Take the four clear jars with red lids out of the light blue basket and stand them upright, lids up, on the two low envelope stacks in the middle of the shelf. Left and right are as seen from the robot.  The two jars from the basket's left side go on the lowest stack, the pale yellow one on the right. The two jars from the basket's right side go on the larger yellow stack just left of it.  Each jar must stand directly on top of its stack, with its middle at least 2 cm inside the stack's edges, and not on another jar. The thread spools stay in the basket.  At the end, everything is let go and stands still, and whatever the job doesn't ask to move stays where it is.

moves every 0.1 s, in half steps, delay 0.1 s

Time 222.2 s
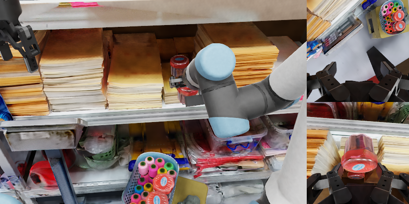C540 R530622416493571570401505485064 L429580373499600499584500446085

R480514623
R479516633
R481516621
R484516605
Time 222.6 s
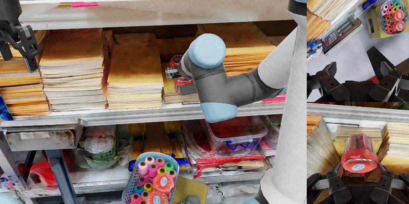C540 R527623431493571571401505485064 L429580373499600499584500446085

R489522577
R493528554
R497528532
R498526518
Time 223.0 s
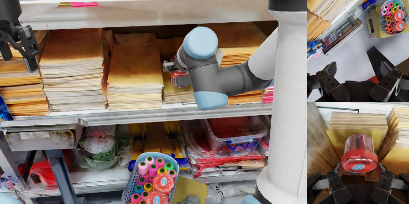C540 R525625441493571570401505485064 L429580373499600499584500446085

R499520508500498500521
R500516504500498500521
R500512502500498500521
R500510500500500500521
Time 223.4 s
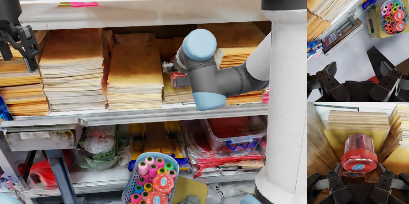C540 R525626443492570571401505484064 L429580373499600499584500446085

R502508500498500500521
R502508498498500500508
R502508498
R500506498
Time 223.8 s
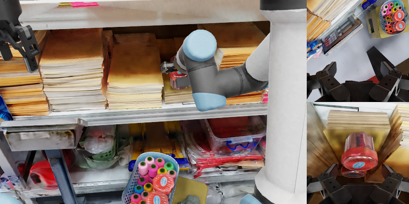C540 R525627443492570571401505484085 L429580373499600499584500446085

R500504498
hold
hold
hold
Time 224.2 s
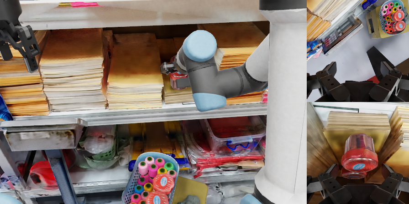C540 R525628443492571570401505484085 L429580373499600499584500446085

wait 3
R502482482 L512514499498496498500
R504466462 L522528498494490495500
R507454426502502502500 L553564497489478493500
R510446394502506504500 L577596493483468488500
R522448370499508508500 L603626492477456486500
R532450356497510510500 L620648489471450485500
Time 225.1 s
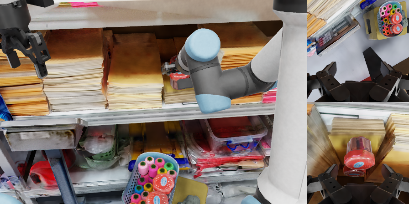C540 R526623435492571570401505485085 L434586373502600495588496452085

R567442360489508507500 L632660488467446485500
R601430367482508504500 L638668487465442485500
R635416384474506502500 L642670485463442486500
R660406399470504499500 L642672485461442488500
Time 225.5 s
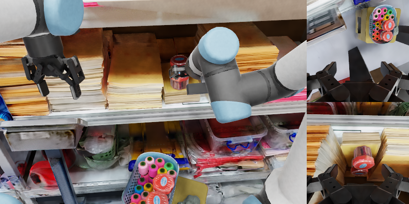C540 R533616419493574567401501488085 L449604372511598484595485474085

R669404411466502499500 L644672485459442490500
R672404418466500499500 L644670485457442492500
R653412428470500499500 L644670485454442494500
R637420437474500500500 L644670485454442496500
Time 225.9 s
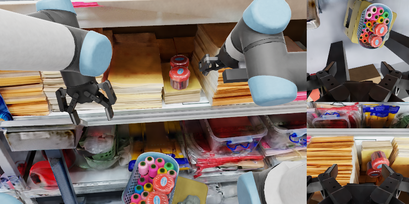C540 R554605408494582556401501489085 L467625371521594472598478501085

R603434451480500498500 L646670486452444497500
R580448463486500499500 L646670486450446499500
R550464477492500499500 L646668486448446501500
R529476487 L646668486445448503500
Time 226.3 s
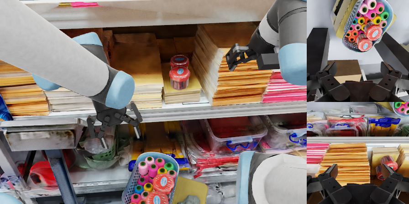C540 R567598402495588548401500489085 L484645370531586460594480528085

R517484494 L638658487447452503500
R508490499 L630650490449456505500
R504492500 L611628492457462504500
R502492502 L595608493463470505500
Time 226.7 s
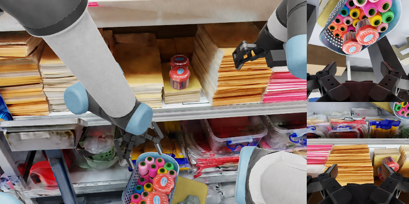C540 R570596400495588546401500489085 L501664369539577450586490551085

R502494502 L571582495472478503500
R500494502 L553560497480484504500
L532538497486490503500
L520522498492494501500
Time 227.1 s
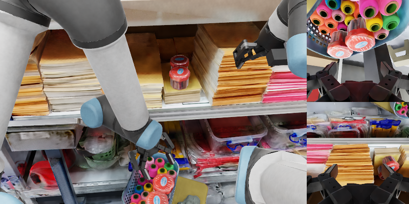C540 R570595401495588547401500489085 L510675369544571445580498560085

L510512499
L506506499
L504504500
hold
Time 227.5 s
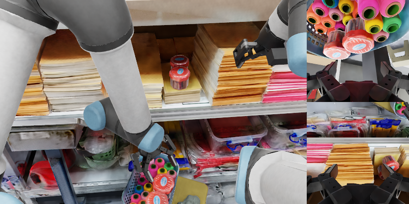C540 R570595401495588547401500489085 L512677369545570444578500562085

hold
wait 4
L498514498
L498532498
L498542498
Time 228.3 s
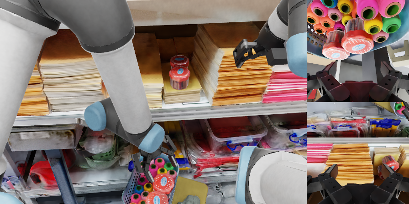C540 R570595401495588547401500489085 L512678369545569444578500562085

L498550500
L498550500
L498548500
L498538500
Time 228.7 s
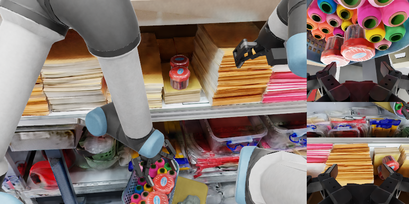C540 R570595401495588547401500489085 L512683368545569444578500562085

L498528500
L500518500500500500460
L500512500500500500460
L500506500500500500460
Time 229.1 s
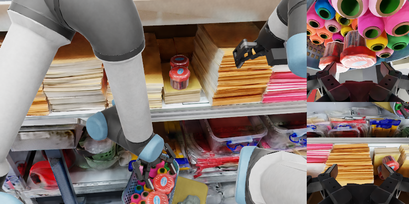C540 R570595401495588547401500489085 L512687368545569443578500562085

hold
L500502500500500500460
L498500500500500500460
L498498502500500500460
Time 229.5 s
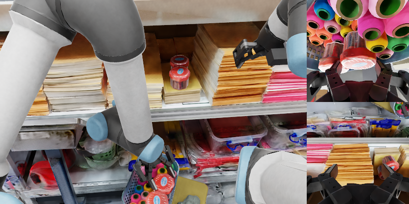C540 R570595401495588547401500489085 L512687368545569443578500562064

L498498502500500500460
hold
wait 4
L498472502
L500448500
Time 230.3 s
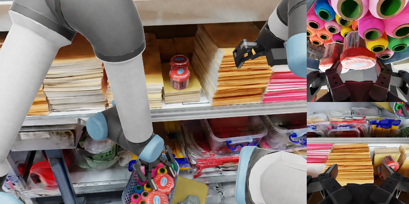C540 R570595401495588547401500489085 L512687368545569443578500562064

L500410500
L500380498
L506366503500490500490
L511362507500480500490
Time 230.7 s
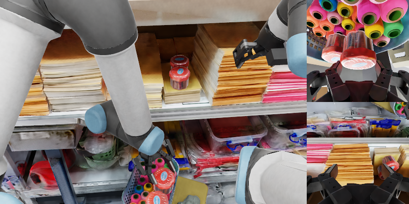C540 R570595401495588547401500489085 L512678369545569444578500562064

L520374518498462498490
L528388527498446498490
L536396546498420496490
L542400562499398494490
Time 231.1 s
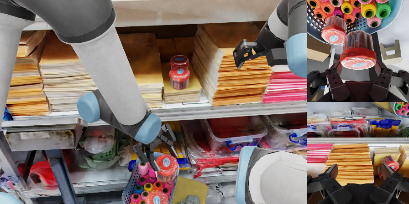C540 R570595401495588547401500489085 L514663371552569450569500572064

L541402578499382492490
L538400588499370488490
L525398597499364488490
L516396602501360486490
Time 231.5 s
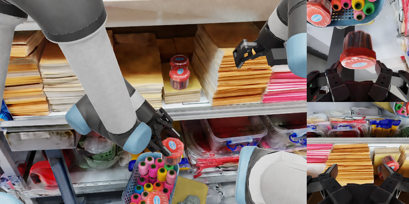C540 R570595401495588547401500489085 L519652380569569478532499595064

L500394604503354486490
L488392607505352484490
L472388606507352485490
L458390601509354485490
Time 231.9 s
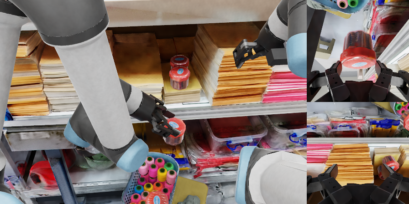C540 R570595401495588547401500489085 L519641392571567521475496597064

L443392589509356487490
L430394580511358489490
L420396565511360491490
L411396554513362495490
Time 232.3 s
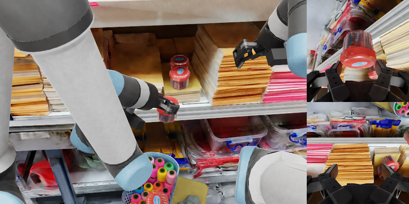C540 R570595401495588547401500489085 L513629404547564561423496564064

L410402538512370497490
L411406524514376499490
L423416511512394501490
L433426504512410501490
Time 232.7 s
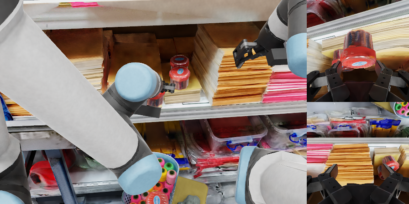C540 R570595401495588547401500489085 L502618410507561579401495512064

L452442499510434501490
L466458497508454501490
L482472496506472501490
L492484497502484500490
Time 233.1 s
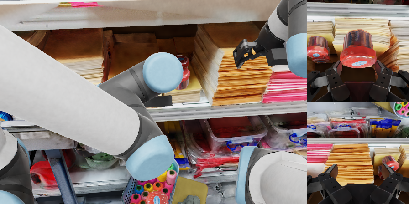C540 R570595401495588547401500489085 L495611410481558579402494481064

L498492498502492500490
L502496498
L504498498
L506498499
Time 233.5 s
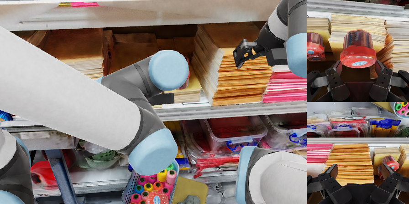C540 R570595401495588547401500489085 L494610410477557579403494476064

L506498499
L504500498
hold
hold
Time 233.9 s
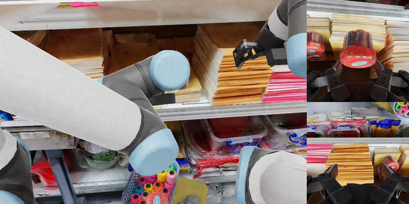C540 R570595401495588547401500489085 L494609410477557579403494475064

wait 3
L494502522
L488504541
L479506576
L472508608
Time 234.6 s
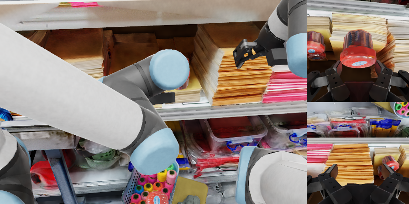C540 R570595401495588547401500489085 L494609411477557579403494476064

L466508631
L460508647
L460510651
L460510649
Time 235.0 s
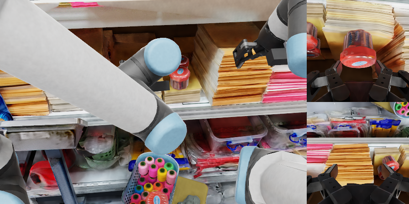C540 R570595401495588547401500489085 L491610424477557579403494476064

L464510629
L468510609
L476516580
L483524557
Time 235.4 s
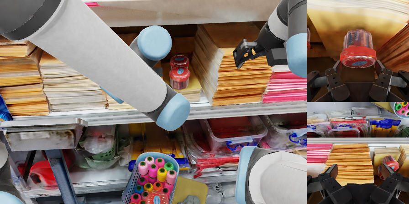C540 R570595401495588547401500489085 L487611440477557579403494476064

L489524535
L492522519
L495516512498500500521
L495512506498500500521
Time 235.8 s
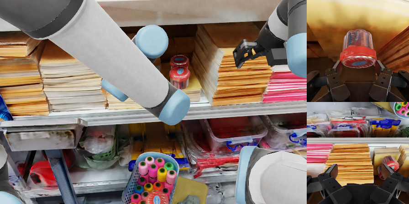C540 R570595401495588547401500489085 L486613447477557579403494476064

L496508504498500500521
L496506504500500500521
L498504504500500500521
L498504502500500500507
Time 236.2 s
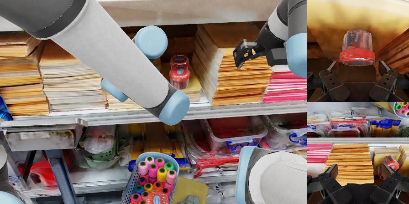C540 R570595401495588547401500489085 L485614447477557579403494476081

L498502502
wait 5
L506486482
L509470467
L524458436500504498500
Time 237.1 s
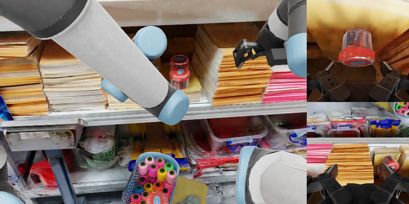C540 R570595401495588547401500489085 L485614447477557579403494476084

L537450409500510498500
L558456375501524494500
L576466351501536492500
L591494340499558492500
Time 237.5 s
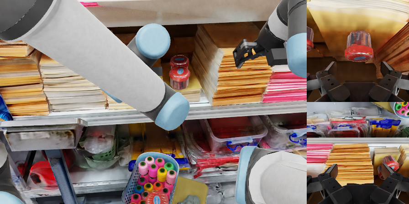C540 R570595401495588547401500489085 L489609437481558579402495480084

L604522337497578492500
L605554349495598493500
L604578359492612495500
L595598370492622497500
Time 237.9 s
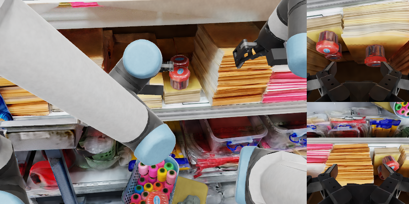C540 R570595401495588547401500489085 L501612419506560580400498509084

L586610378492628501500
L572618376494632503500
L560622375494632503500
L546624370495632506500
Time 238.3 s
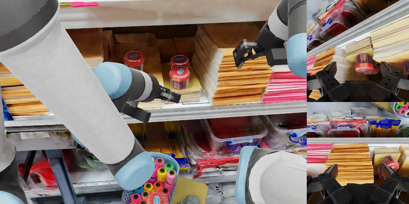C540 R570595401495588547401500489085 L512625404545563563418500558084

L537626365495632506500
L521626359497632506500
L512626356497632506500
L497626357497632506500
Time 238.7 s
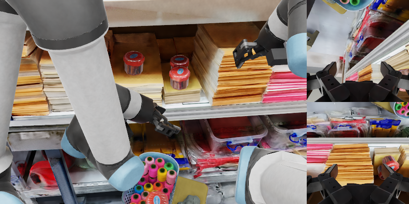C540 R570595401495588547401500489085 L517641389569567529461500592084

L485626358499632506500
L471626363499632506500
L460624366501632506500
L453618377501624506500
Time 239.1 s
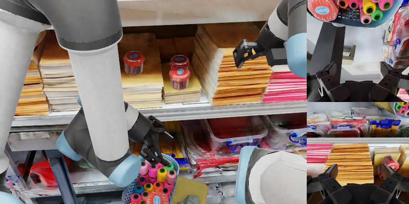C540 R570595401495588547401500489085 L516657372570570488517500599084

L450610389501616506500
L451594407502600504500
L455580423502584504500
L465560444502564502500
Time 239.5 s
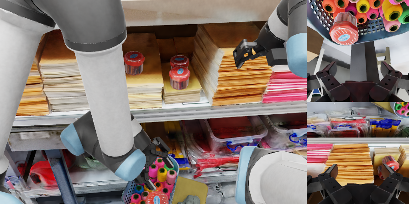C540 R570595401495588547401500489085 L511669360557572461557500582084

L474544459500546502500
L482528474500530500500
L489516485500518500500
L495508489500510500500
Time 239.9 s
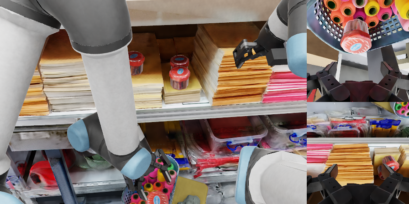C540 R570595401495588547401500489085 L507676353544573448576500565084

L499504494
L500502496
hold
hold
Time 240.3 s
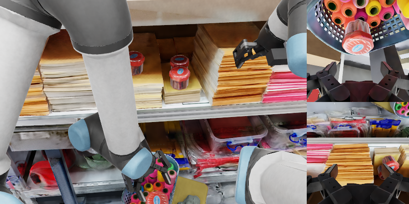C540 R570595401495588547401500489085 L506677353543573446578500562084

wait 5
L500518500
L500534500
L500546500
L500554500
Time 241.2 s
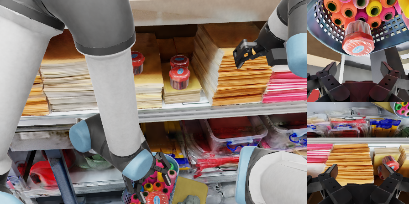C540 R570595401495588547401500489085 L506679352542573446579500562084

L500552500
L500550500
L500540500
L500530500
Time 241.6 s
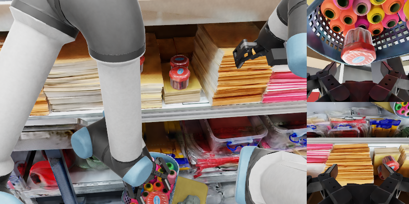C540 R570595401495588547401500489085 L506685352542573446579500562084

L502520500500498500460
L502512500500498500460
L502506500500498500460
hold
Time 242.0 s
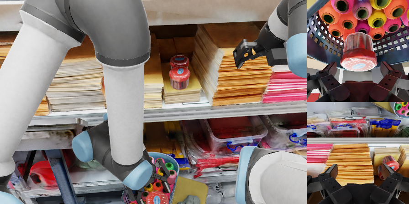C540 R570595401495588547401500489085 L506688352542573446578500562080

L500500500500500500460
L500500500500500500460
L500498500500500500460
L500474500500500500460
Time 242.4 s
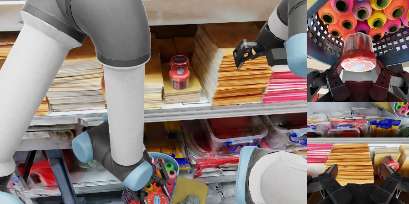C540 R570595401495588547401500489085 L507688352543573446578500563064

L500450500
L500412500
L500380500
L507362509500490500490
